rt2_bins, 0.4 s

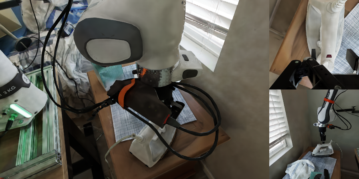R 394 -273 161, -1 1 -100, -45 89 1, 58. Camera 273 -488 551, 19 65 -74, 91 -40 -12

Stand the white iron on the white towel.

0 128 130 97 128 126 126 85
